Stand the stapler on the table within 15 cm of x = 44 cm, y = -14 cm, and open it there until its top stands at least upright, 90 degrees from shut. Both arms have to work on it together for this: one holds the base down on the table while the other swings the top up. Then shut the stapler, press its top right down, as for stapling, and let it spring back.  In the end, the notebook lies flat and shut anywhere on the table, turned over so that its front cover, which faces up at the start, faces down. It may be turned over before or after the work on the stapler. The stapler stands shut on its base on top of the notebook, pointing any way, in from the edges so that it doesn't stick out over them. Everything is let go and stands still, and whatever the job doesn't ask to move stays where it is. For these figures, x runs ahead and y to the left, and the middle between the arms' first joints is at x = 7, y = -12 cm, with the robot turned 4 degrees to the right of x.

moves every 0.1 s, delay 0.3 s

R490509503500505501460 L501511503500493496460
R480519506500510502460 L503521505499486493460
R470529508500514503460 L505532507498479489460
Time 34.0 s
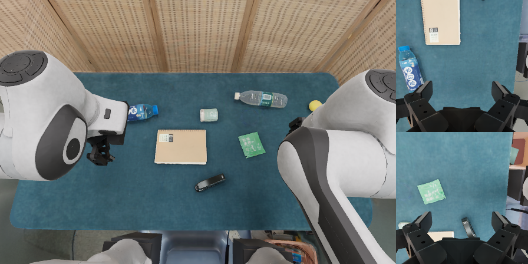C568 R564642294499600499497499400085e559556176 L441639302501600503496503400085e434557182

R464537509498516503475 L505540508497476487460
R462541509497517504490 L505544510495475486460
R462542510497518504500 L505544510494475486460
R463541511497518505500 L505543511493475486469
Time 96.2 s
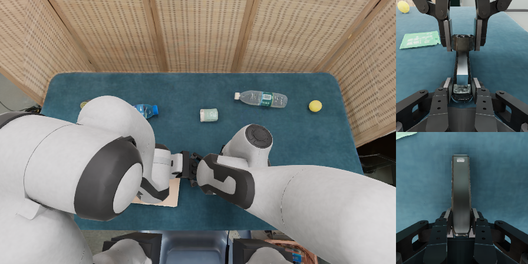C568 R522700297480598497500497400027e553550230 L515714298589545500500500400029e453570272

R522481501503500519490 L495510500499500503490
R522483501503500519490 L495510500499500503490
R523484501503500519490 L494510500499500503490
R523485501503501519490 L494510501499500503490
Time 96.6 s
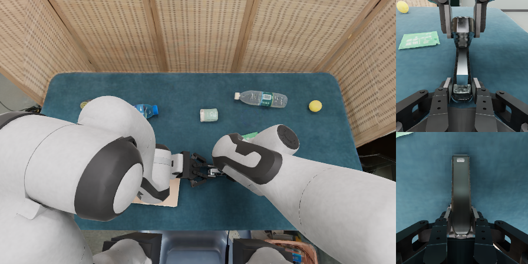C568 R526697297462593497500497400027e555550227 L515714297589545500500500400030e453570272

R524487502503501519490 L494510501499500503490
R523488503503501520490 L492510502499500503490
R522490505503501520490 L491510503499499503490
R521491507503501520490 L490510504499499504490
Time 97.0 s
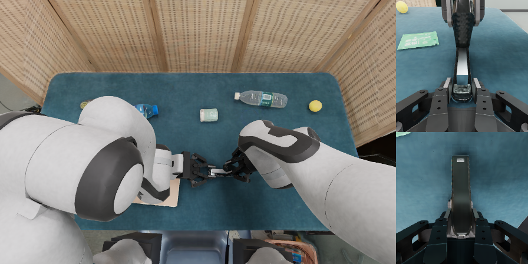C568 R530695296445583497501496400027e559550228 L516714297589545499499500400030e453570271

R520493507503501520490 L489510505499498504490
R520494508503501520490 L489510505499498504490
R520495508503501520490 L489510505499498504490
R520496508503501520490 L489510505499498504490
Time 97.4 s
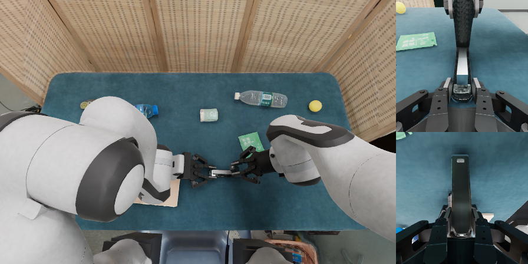C568 R535693295430571497501497400027e563551232 L516714296589545499498500400030e453570271

R520498508502501520490 L489510505499498504490
R521499508502501520490 L489510505499498504490
R521500508502501520490 L489510505499498504490
R521502508502501520490 L489510505499498504490
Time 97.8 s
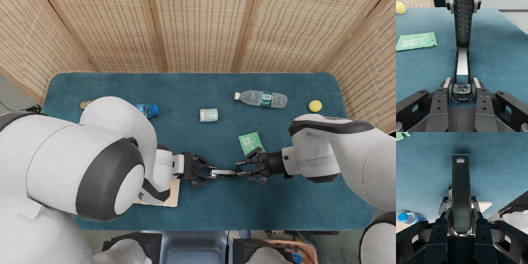C568 R539692295417556498501498400027e568554240 L516714296589545499498500400030e453570271

R521503508502500520490 L489510505499498504490
R522505508502499519490 L489510505499498504490
R518504508502499513490 L489510505499498504490
R518506508502498512490 L489510505499498504490
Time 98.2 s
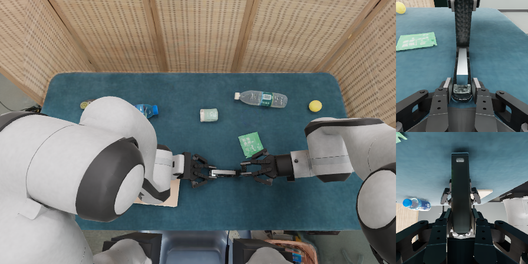C568 R542692295407538500499498400027e574560251 L516714296589545499498500400030e453570271

R517507508502498510490 L489510505499498504490
R515507508503497508490 L489510505500498504490
R515508508503497508490 L489510505500498504490
R515509508503498508490 L489510505500498504490
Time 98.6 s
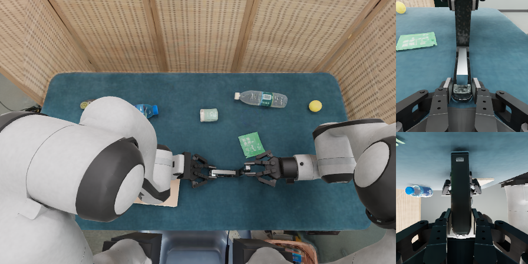C568 R546693295402521502497497400027e581567260 L516714296589545499498500400030e453570271

R513508507503498506490 L489510505500498504490
R513509507503498505490 L489510505500498504490
R512510507503497505490 L489510505500498504490
R511510507503497502490 L490510505500498504490
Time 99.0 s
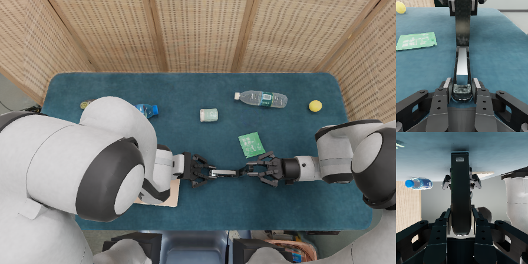C568 R548693295401511502498497400027e585573265 L516714296589545499498500400030e453570271

R510509507503497500490 L489510505500498504490
R508509507503497499490 L489510505500498504490
R507508507504497497490 L489510505500498504490
R507508507504497497490 L489510505500498504490
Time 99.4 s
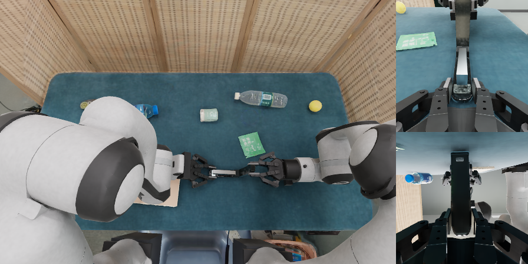C568 R549694295400504502497496400027e588577268 L516714296589545499498500400030e453570271

R507508507504497497490 L489510505500498504490
R507508507504497497490 L490510505500498504490
R507508507504497497490 L489510505500498504490
R507508507504497497490 L489510505500498504490
R507508507504497497490 L490510505500498504490
R507508507504497497490 L490510505500498504490
R507508507504497497490 L489510505500498504490
R507508507504497497490 L489510505500498504490
R501505506504497496490 L490510505500498504490
R495502504504497495490 L489510505500498504490
R492501504504497491490 L490510505500498504490
R490500504504497487490 L490510505500498504490
R486500504503497482490 L490510505500498504490
R484499504503497478490 L489510505500498504490
R481499504503498475490 L489510505500498504490
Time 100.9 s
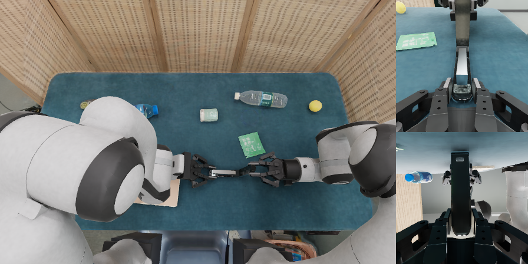C568 R549694295400504502498496400027e588577267 L516714296589545499498500400030e453570271

R480499504503498474490 L490510505500498504490
R479500503503499472490 L490510505500498504490
R478501503503499471490 L490510505500498504490
R477502503503499470490 L491507504500498504490
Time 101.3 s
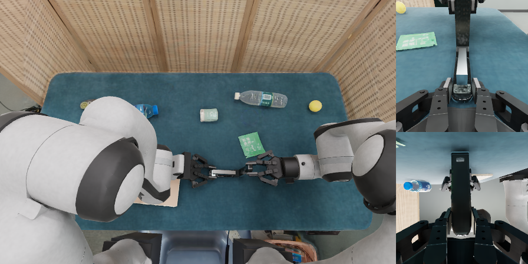C568 R546693296402518500499497400027e582569262 L516714296589545499498500400030e453570271

R477503503504499469490 L493505503500498504490
R477505503504499468490 L495503503500498504490
R478506503504500468490 L496501502500498504490
R480507502504500468490 L496500502500498504490
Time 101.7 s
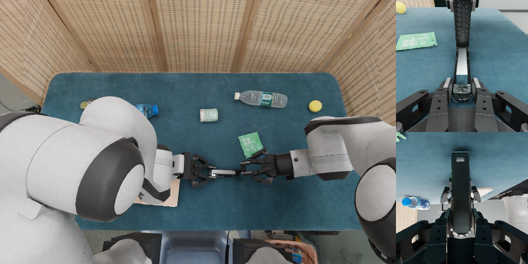C568 R541692296409541498500496400027e573559250 L516714296589545499498500400030e453570271

R483507502504500469490 L497500501500498504490
R486507502504500470490 L497498502500498504535
R488507502504500471490 L497497502500498504535
R489507502504500472490 L496494502500498504535
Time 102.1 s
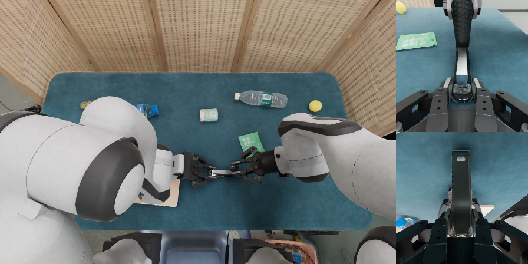C568 R533694296425566497501496400027e564552237 L516714296589545499498500400030e453570271

R491506502504499472490 L496491500499499503527
R492506501504498472490 L493486498499499502515
R493506501504498473490 L490480496
R492506502504498474490 L480474496
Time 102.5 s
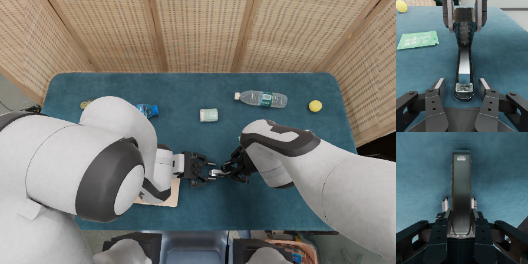C568 R527697296447584497499496400027e558550230 L516714297589546500499501400055e453570271

R490506506504498475490 L469468496
R489507509505499477490 L459463497
R489507510505499479490 L453459498
R490506510505499484490 L460460498498499498500
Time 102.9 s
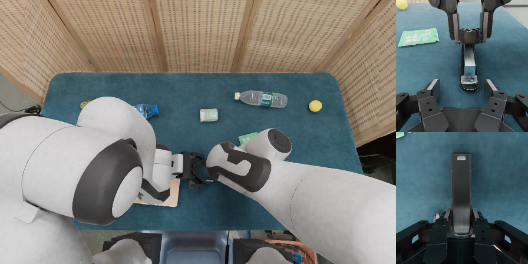C568 R525701294474596496499496400027e554550229 L513714297588548500499501400064e452568270

R491505511504499486490 L462460496498499497500
R490503514504499488490 L466462495498500496500
R491501517503499490490 L472465494498500496500
R490501517502499491490 L476467494498499496500
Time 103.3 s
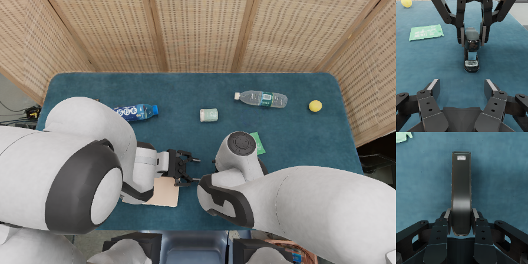C568 R523705293497600497499497400027e552551233 L500710298586551500499502400064e447564266

R490502517502499492490 L480469494497499496500
R490503516502499492490 L483471493497500496500
R491503516502499493490 L486472493497500496500
R492502516502499496490 L489474494498500496500
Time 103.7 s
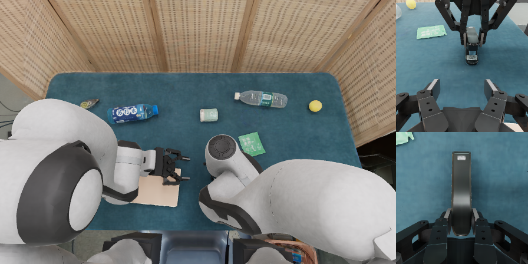C568 R521706292509600498500498400027e551552235 L490705298586551501500502400064e442560262

R493500515 L491475494498500496500
R494499515 L492475493498500496500
R495498515 L492475493497500496500
R495497515 L494476494497500497500
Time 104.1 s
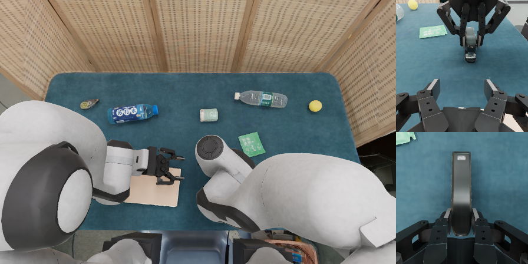C568 R520708293515599497499497400027e549553238 L486704298586550500499502400064e440559260

R496498513 L495477494498499497500
R497498512 L496477494498499497500
R498498509 L498478493498500496500
R499498507 L499478493498500496500
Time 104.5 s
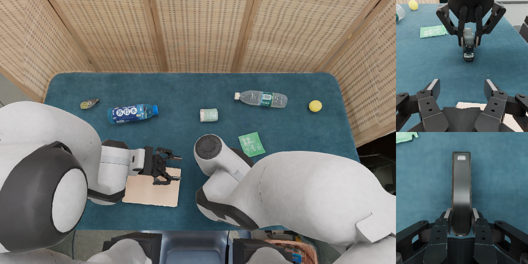C568 R520708294515599498500498400027e549554239 L483703298586550500499502400064e438559259

R499498506 L500479494498500496500
R499498506 L500479494498500497500
R500498504 L500479494498500497500
R500499502 L500479494498500497500
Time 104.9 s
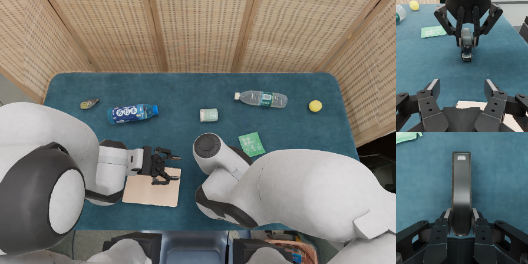C568 R519708295515599499500499400027e549554239 L482702298586550501500502400064e438558258

L500481496498499497500
L500485498
L500490500
L501495500
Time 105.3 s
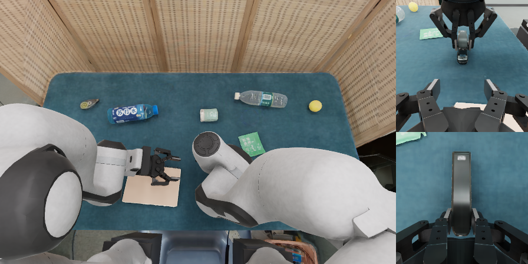C568 R519707296515599499500499400027e549554240 L482700297587549499499500400064e437557257

hold
L501503501
L501504501
L501504501
